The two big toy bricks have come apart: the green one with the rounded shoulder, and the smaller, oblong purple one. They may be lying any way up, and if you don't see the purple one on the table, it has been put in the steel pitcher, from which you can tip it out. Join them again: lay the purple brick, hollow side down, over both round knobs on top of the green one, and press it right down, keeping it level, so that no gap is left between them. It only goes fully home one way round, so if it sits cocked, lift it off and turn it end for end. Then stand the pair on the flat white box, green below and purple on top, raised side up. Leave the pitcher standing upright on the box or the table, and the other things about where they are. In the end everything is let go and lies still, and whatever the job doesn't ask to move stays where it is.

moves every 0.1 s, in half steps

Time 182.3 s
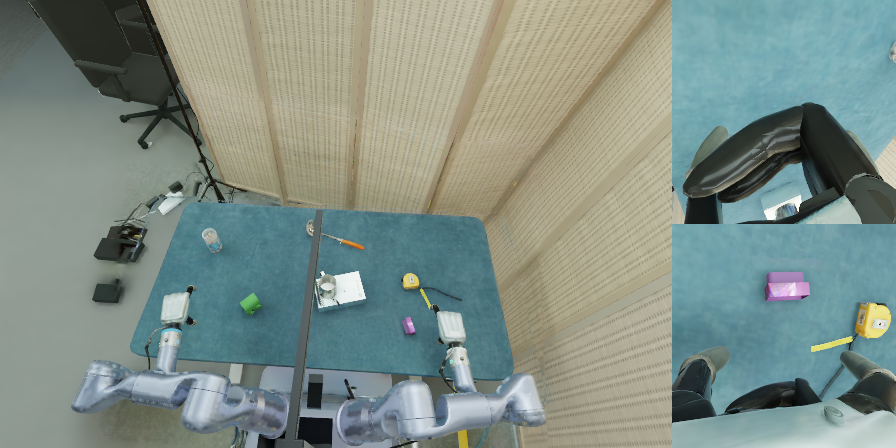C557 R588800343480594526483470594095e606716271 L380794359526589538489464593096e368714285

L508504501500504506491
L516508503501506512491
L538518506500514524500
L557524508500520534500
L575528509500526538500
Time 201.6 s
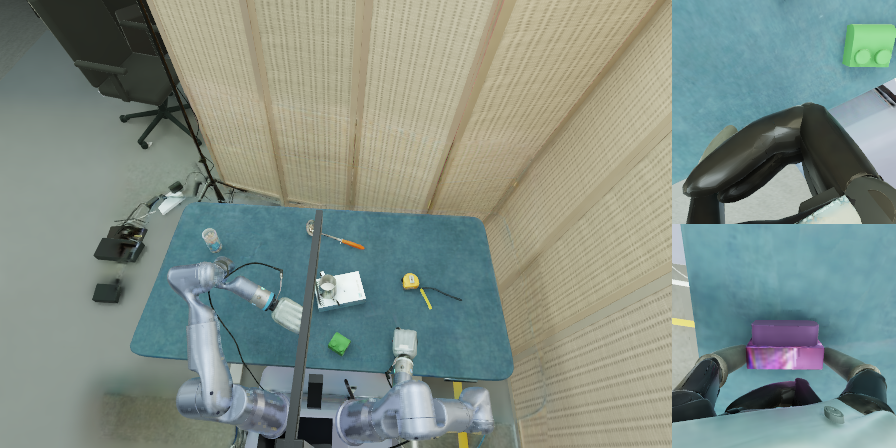C557 R562827331509600501492500600060e592750270 L468786338500600500584500446081e421688336

R500486500
R502464506502494500490
R503446514504490500490
R496466538504464500490
R488494561504440500490
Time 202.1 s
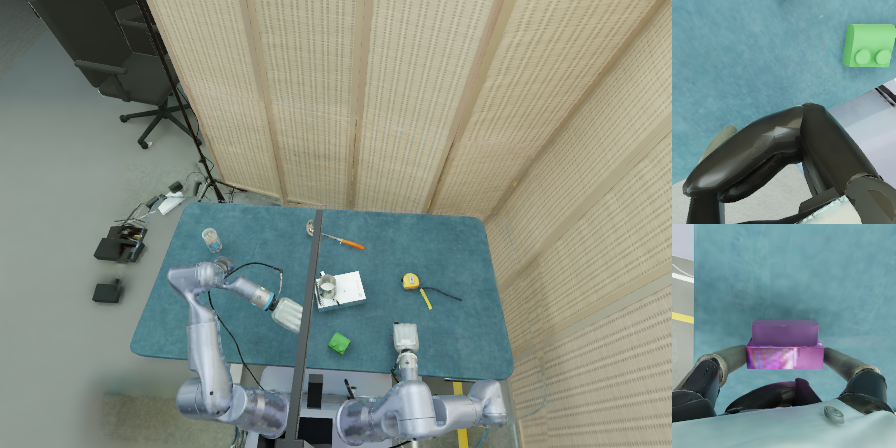C557 R561820336506600505475497597060e597741274 L468786338500600500584500446081e421688336

R488490565498434494490
R480476565496436494490
R483500549498454496490
R494534528500472494490
R493544508498486498490
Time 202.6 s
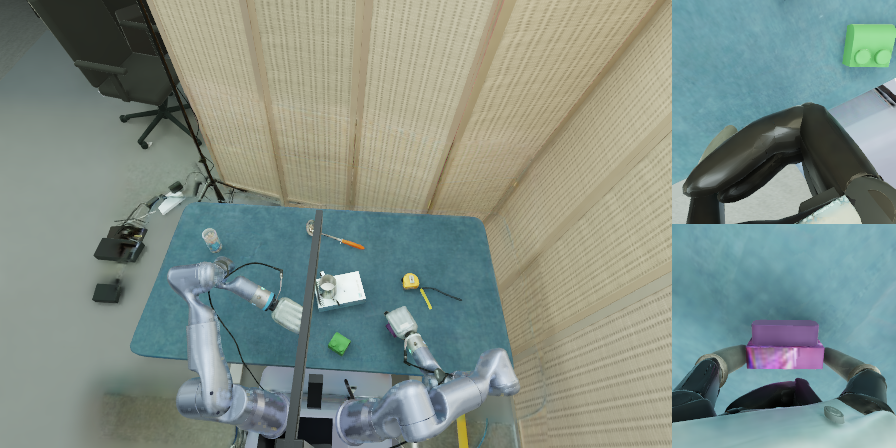C557 R558822348506600504440500580060e600726287 L468786338500600500584500446081e421688336

R494536502
R496524500
R496512500
R498504500500500500532
R498504500500500500532
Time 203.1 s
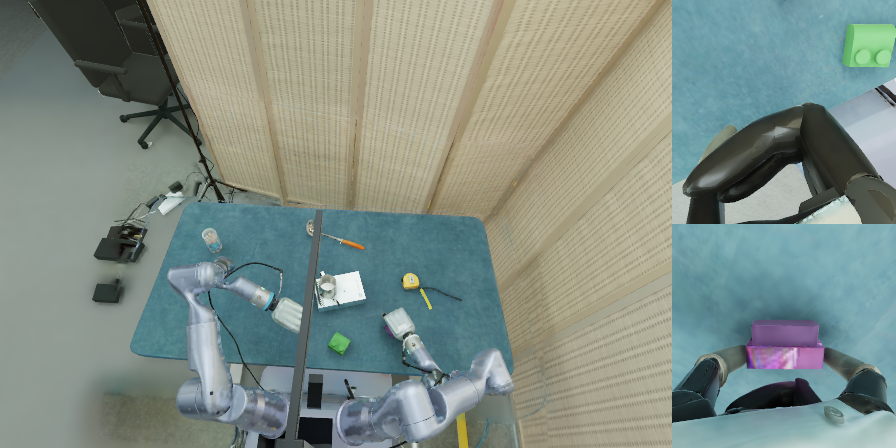C557 R557827348506600504439500579069e599730288 L468786338500600500584500446081e421688336

R500502500500500500520
R500500500500500500506
hold
hold
R500500500504500496500
R500498500505500492500
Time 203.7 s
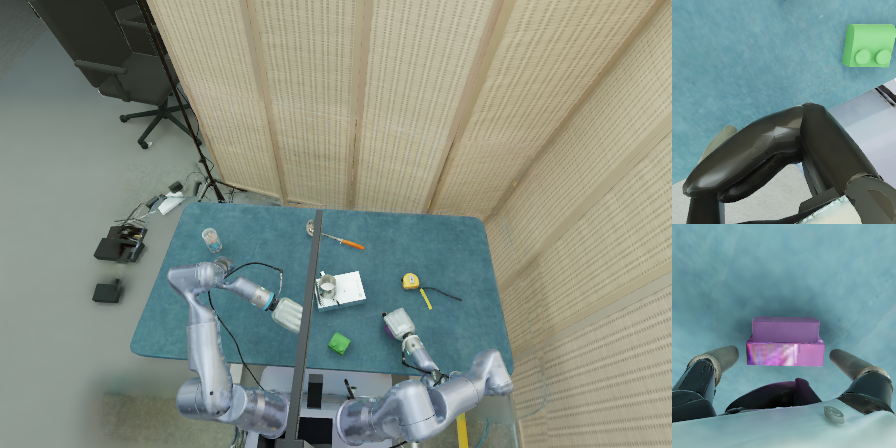C557 R558827348509599506439501579079e598732287 L468786338500600500584500446081e421688336

R494496496515502483500
R494494498524502470500
R488498493530504464500
R490498493535506458500
R489502491535506456500
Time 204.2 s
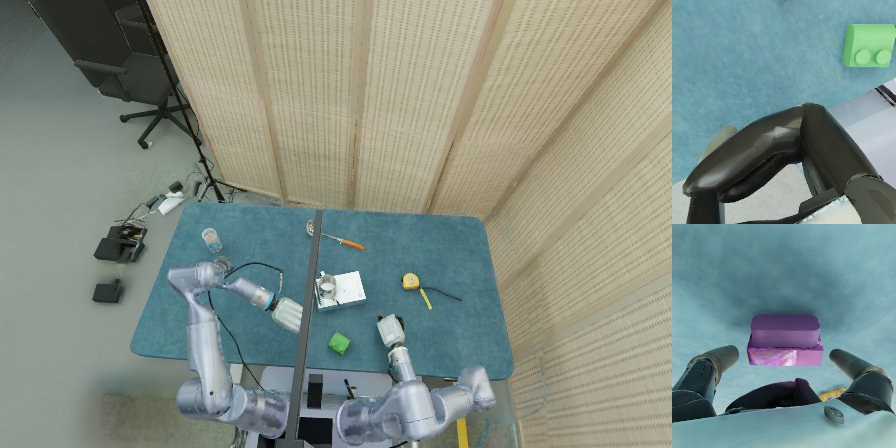C557 R557826347541586530440501580079e592747281 L468786338500600500584500446081e421688336

R488502493535504456500
R490502495524502470500
R492502495515502485500
R502498500507502492460
R498498498502500496460
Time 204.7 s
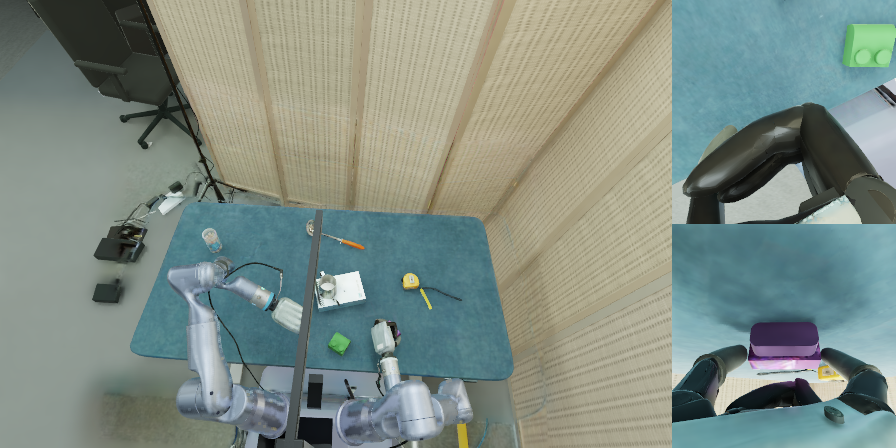C557 R555827346557572541441500581063e582759276 L468786338500600500584500446081e421688336

R500498500502500498460
R502498500502500498460
R502498500500500498460
R502498500500500500460
hold
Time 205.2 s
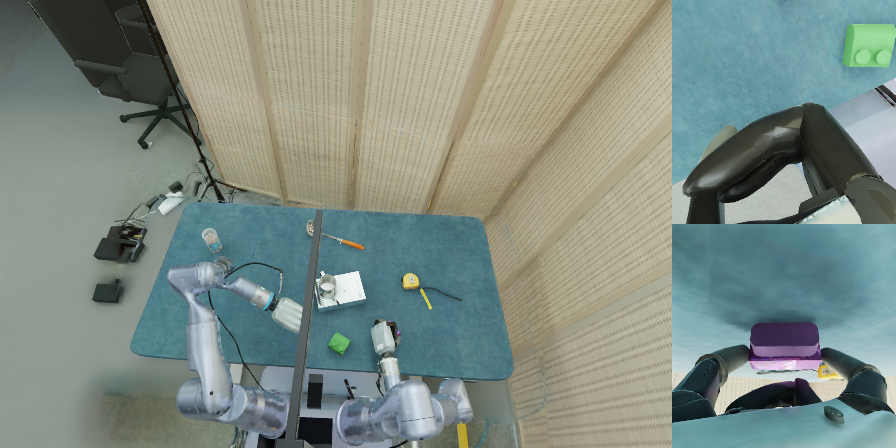C557 R555827346557571541441500581060e582759276 L468786338500600500584500446081e421688336

hold
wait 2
R500490500
R500482500
R498464502498498504490
R498448502495496508490
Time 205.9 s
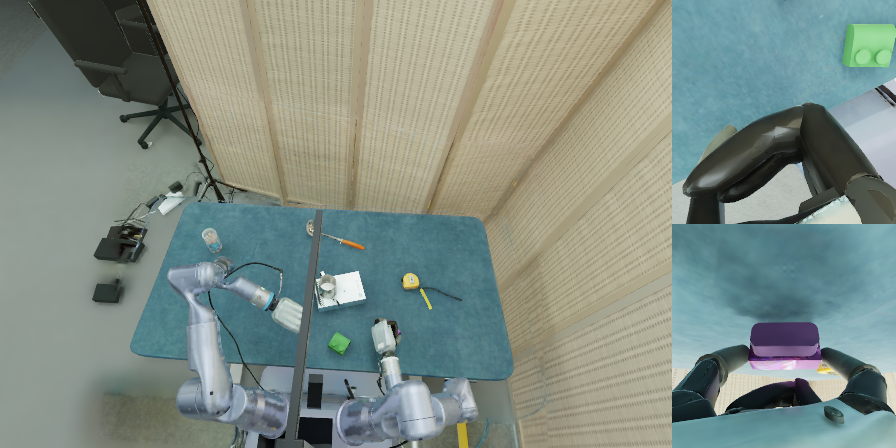C557 R555821346555573541440500580060e586755277 L468786338500600500584500446081e421688336

R493458508486486525490
R489476511476478540490
R489484509474476538490
R484486503476476536490
R474488496476476534490
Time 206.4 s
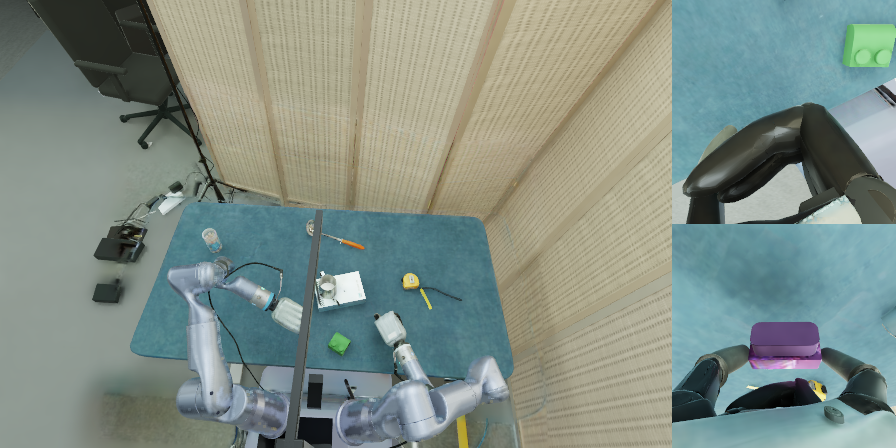C557 R550816347518594530429491570060e598734286 L468786338500600500584500446081e421688336

R471488490474476532490
R461488480472476532490
R458488475472478528490
R450488471468480528490
R446486469466480526490
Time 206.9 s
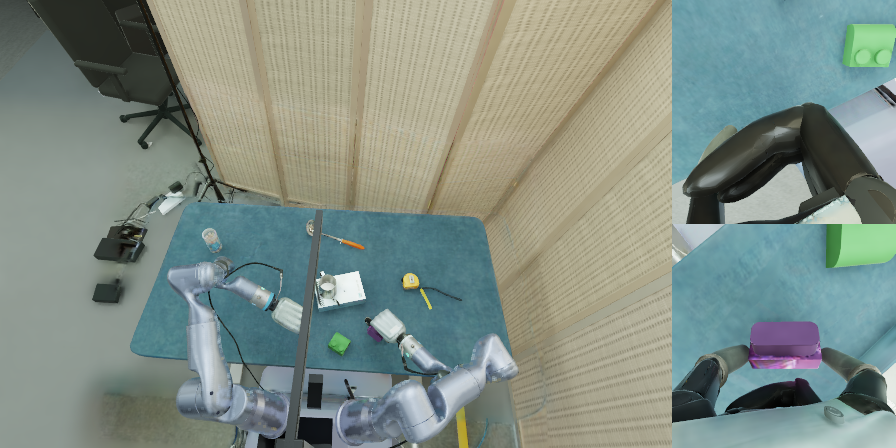C557 R538812340483599501421486560060e598720296 L468786338500600500584500446081e421688336

R444486470463480524490
R442488470461482525490
R442486476461484523490
R440486476461486521490
R443486486461488517490
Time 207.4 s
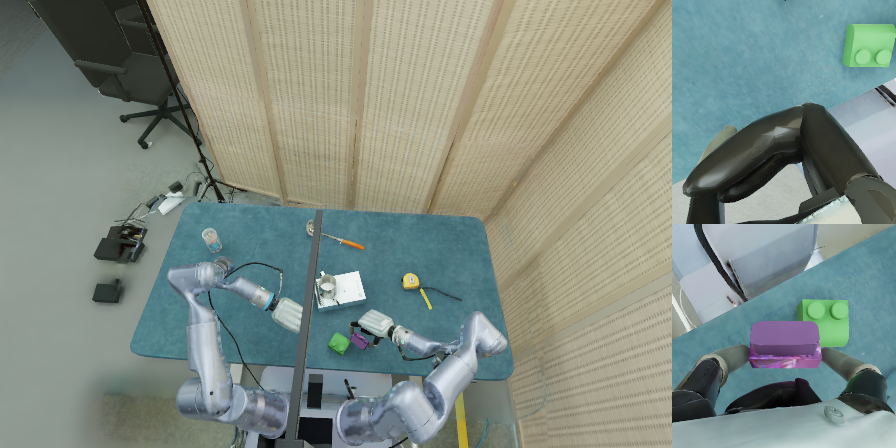C557 R523808333463585463418488556060e591713308 L468786338500600500584500446081e421688336

R443488490459490517490
R446488497461492515490
R448488499461494513490
R448494505461496513490
R448498505463496512490
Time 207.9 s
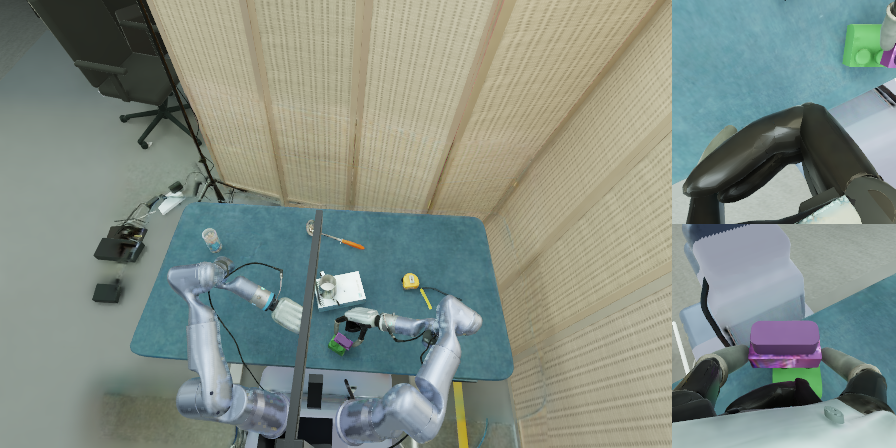C557 R510805333453557433418498557060e579713319 L468786338500600500584500446081e421688336

R464530500476494508490
R480556499488494505490
R492548495494498500490
R496526494
R500510498
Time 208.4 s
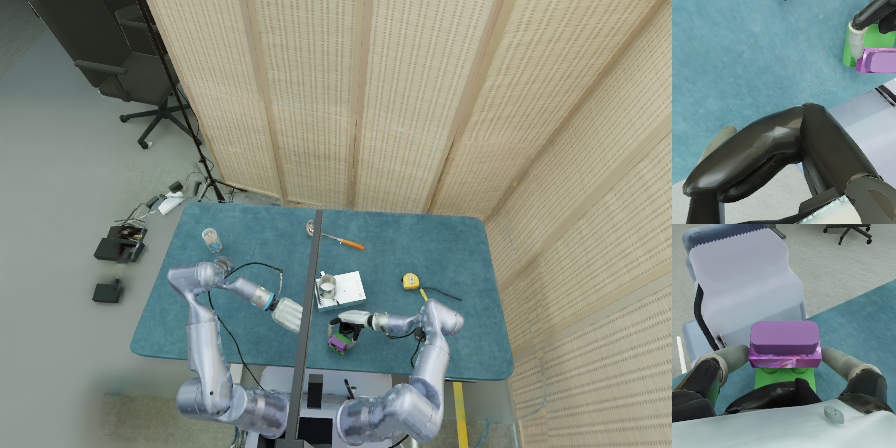C557 R506814333453551427416501554060e572723322 L468786338500600500584500446081e421688336

hold
hold
hold
R500506500498500502490
R500510502
R500510500
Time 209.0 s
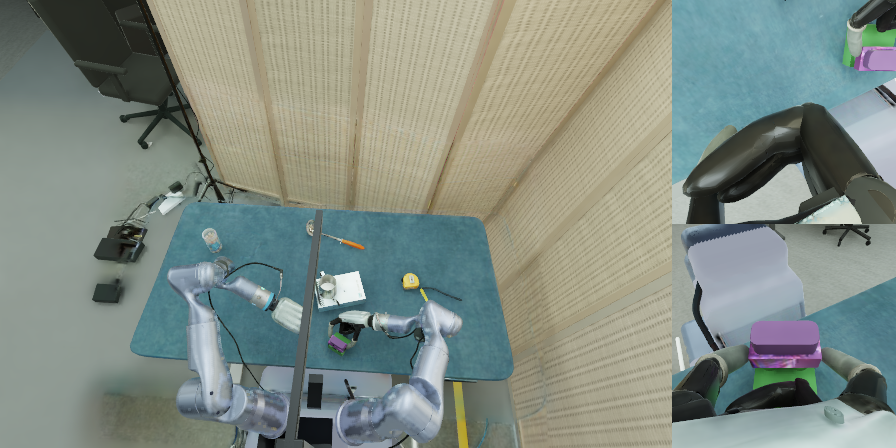C557 R506815334453550427416501555060e572726321 L468786338500600500584500446081e421688336

R500508498
R500510498
R500510498
R500508498
R500506500
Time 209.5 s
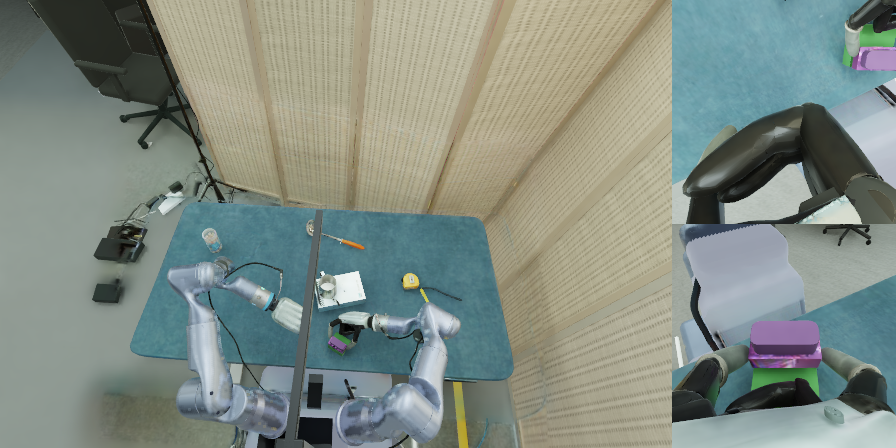C557 R506817334453550427416501555060e571728321 L468786338500600500584500446081e421688336

R500506500
R500506498
R500508498
R500510498
R500512498
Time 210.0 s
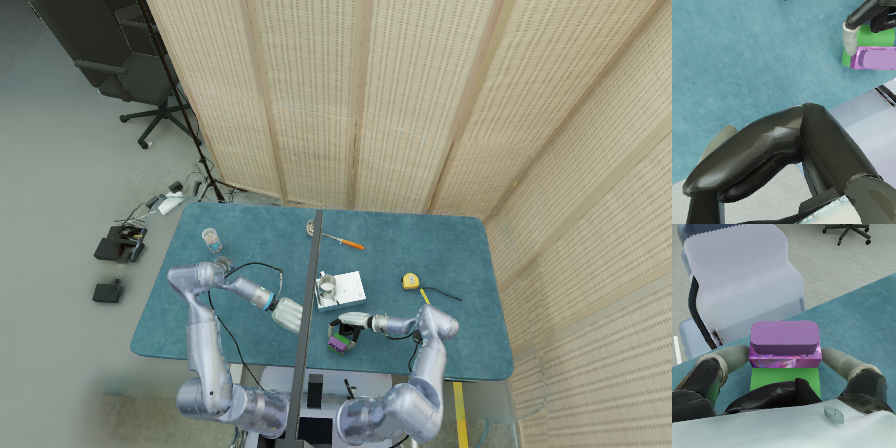C557 R506819334453550427416500555060e571730320 L468786338500600500584500446081e421688336

R500512498
R502508498
R500500500500500500490
hold
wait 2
R500494500
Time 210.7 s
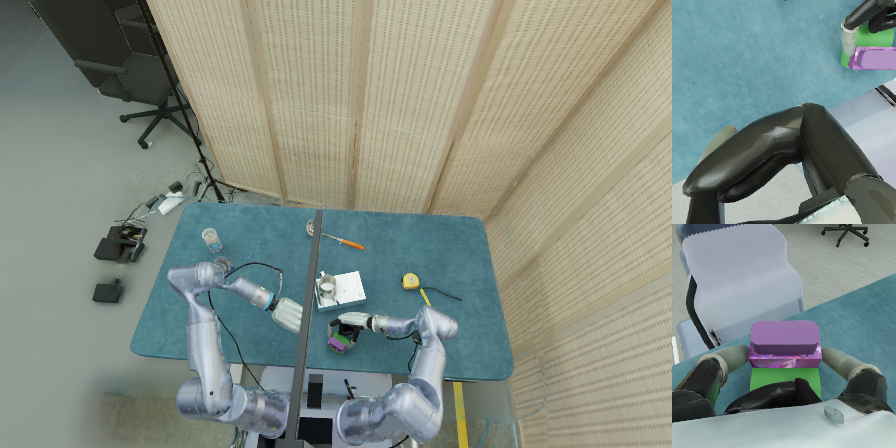C557 R506819334452549427416500555060e571730320 L468786338500600500584500446081e421688336

R500488500
R500478502
R498472504
R498480504
R498492504
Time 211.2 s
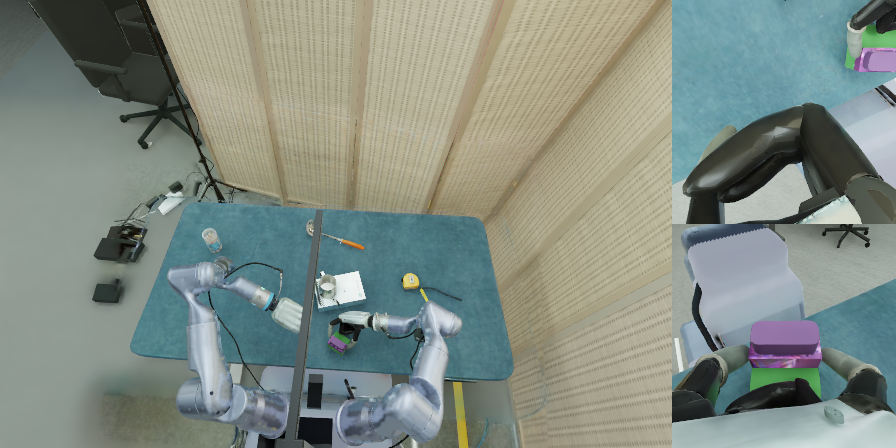C557 R506815333453549427416500555060e572726321 L468786338500600500584500446081e421688336

R498498502
R498498502
R498498502
R498498502
R498498502
hold
R512494507502504502490
R525488512506508502490
R558474532512524501490
R583458549514536503490
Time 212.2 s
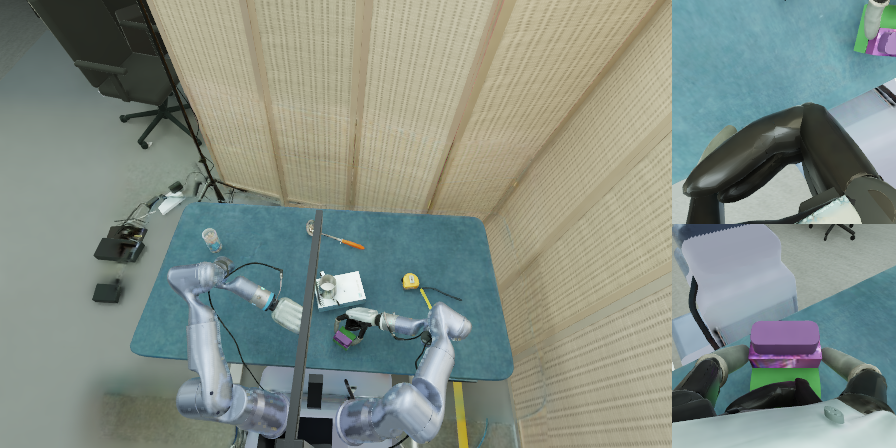C557 R513811338445553436422495563060e578723318 L468786338500600500584500446082e421688336

R577448577510546501490
R554440595508552501490
R523442605504552502490
R507452606498550502490
R487462605492544505490
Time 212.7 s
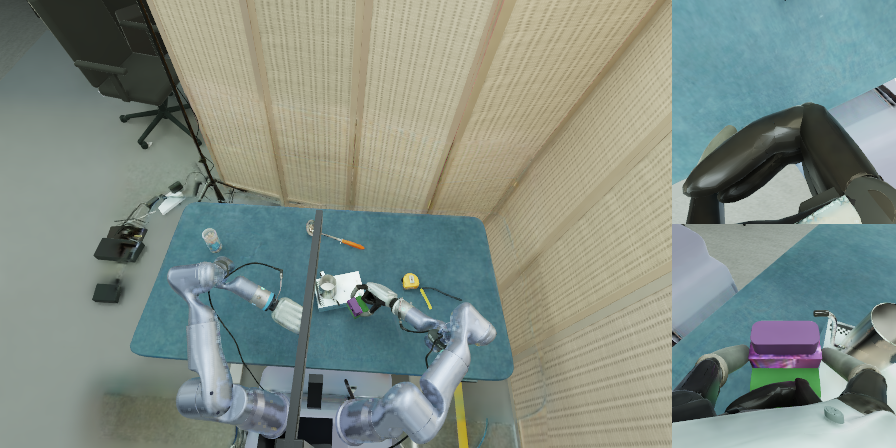C557 R522798363423555468456491590060e586712314 L468786338500600500584500446082e421688336

R479470606490542505490
R476490598486534503490
R476504592482526505490
R482532559488514503490
R488552527494506500490
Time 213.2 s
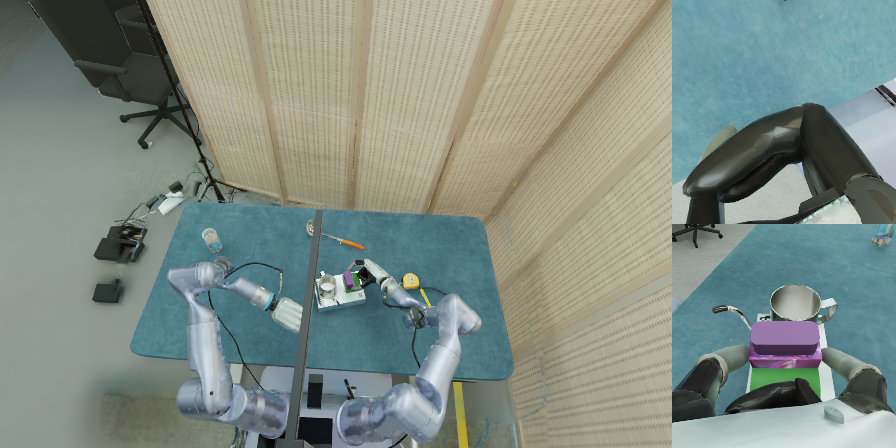C557 R517799385416551482478499598060e579713319 L468786338500600500584500446082e421688336

R496556502
R500542498
R502526498
R502516498
R502508498500500500532
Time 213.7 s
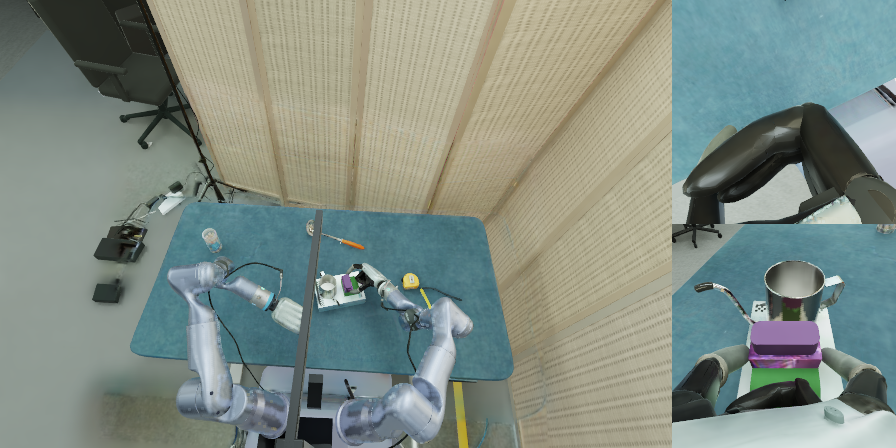C557 R516806385416551482479500598060e577720320 L468786338500600500584500446082e421688336

R502506498500500500532
R502504498500500500520
R502504498500502500506
R502504498
R502502498
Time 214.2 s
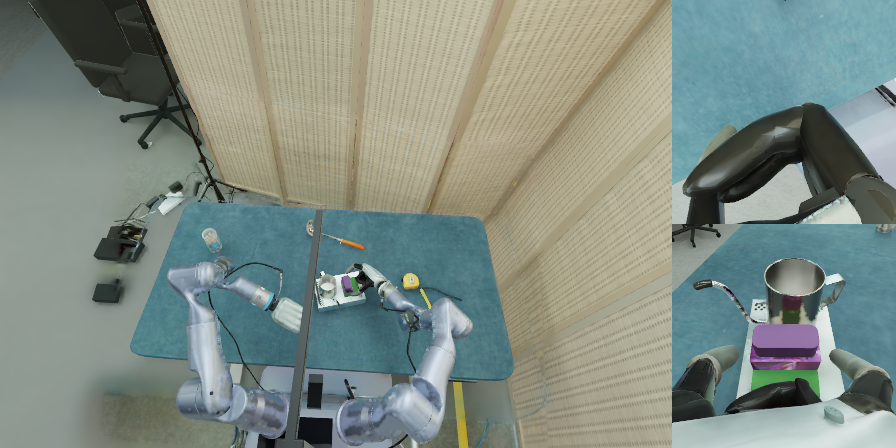C557 R516807385416551482479500598079e577721320 L468786338500600500584500446082e421688336

hold
hold
hold
R504496500
R506492500
R518470505
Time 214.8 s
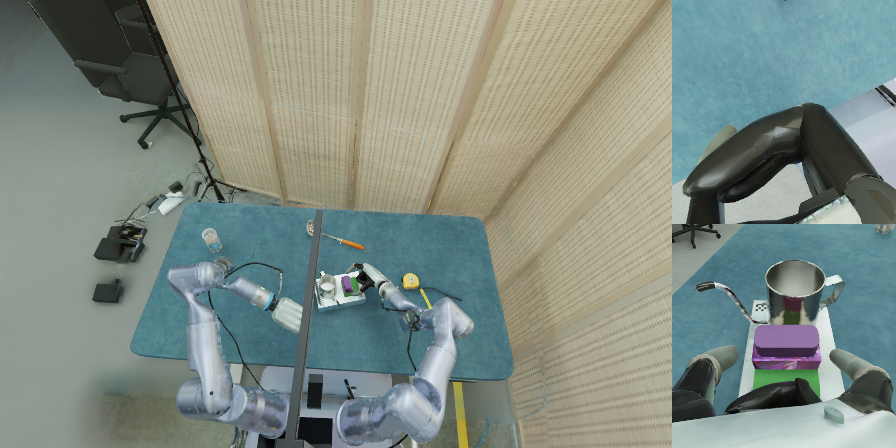C557 R517805385416551482479500598079e578718319 L468786338500600500584500446082e421688336

R528452506
R541428511
R545414513
R535434512
R518462507
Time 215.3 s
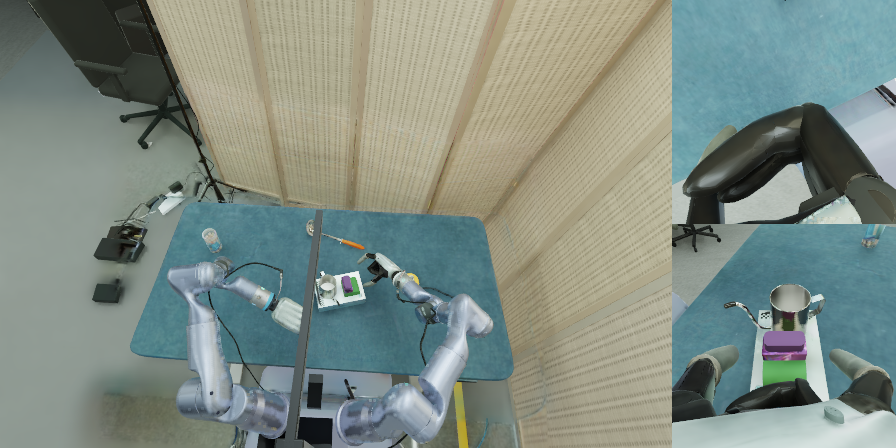C557 R527790387416551483480500598079e583705316 L468786338500600500584500446082e421688336

R502488498
R498494502
R496496500
R496496500
R498498502
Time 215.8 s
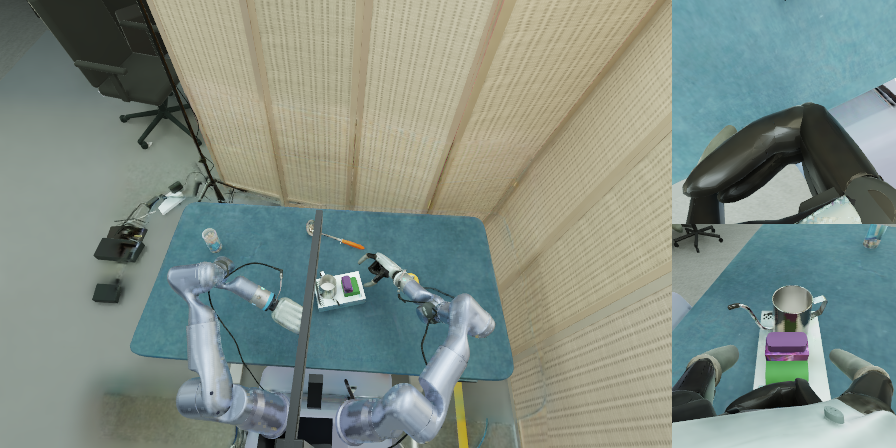C557 R527789387416551482480500598079e583704316 L468786338500600500584500446082e421688336

R498498502
hold
hold
hold
hold
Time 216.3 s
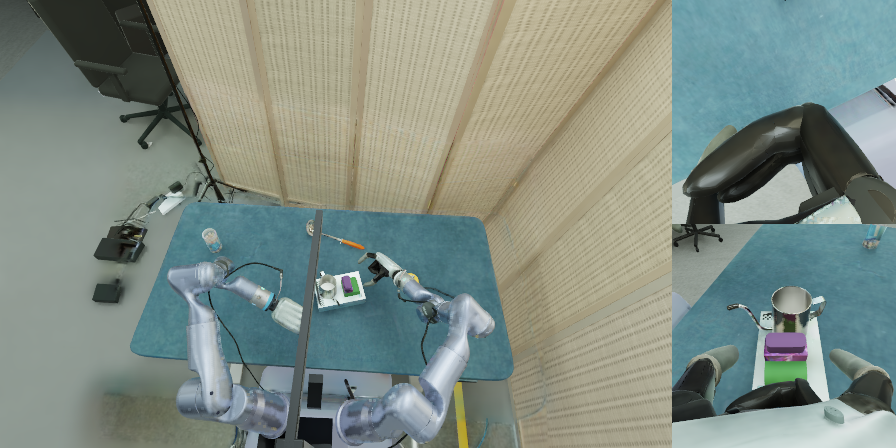C557 R527788387416551482480500598079e583704316 L468786338500600500584500446082e421688336

hold
hold
hold
hold
hold
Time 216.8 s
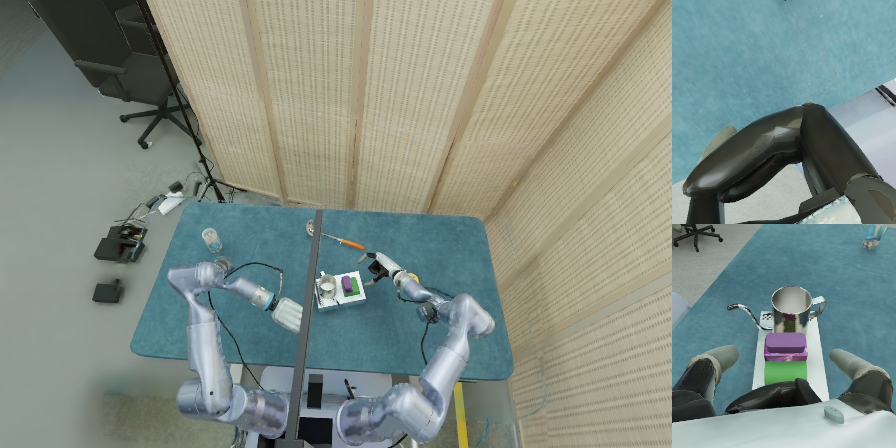C557 R527788387416551482480500598079e583704316 L468786338500600500584500446082e421688336

hold
hold
hold
hold
hold
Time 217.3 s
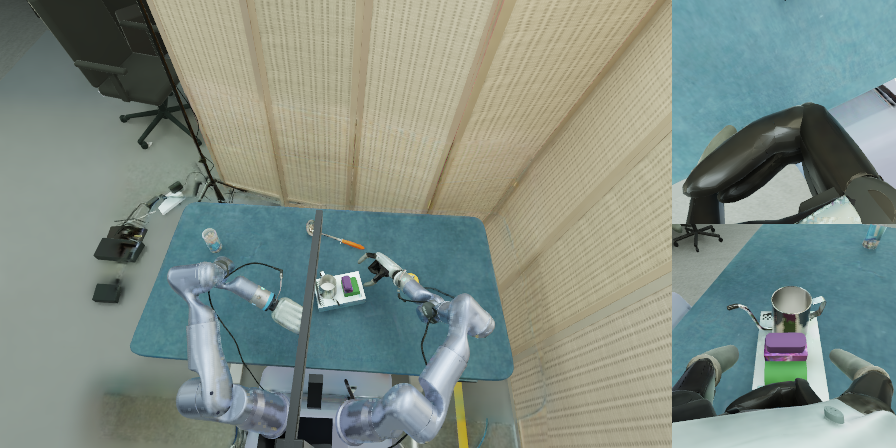C557 R527788387416551482480500598079e583704316 L468786338500600500584500446082e421688336

done
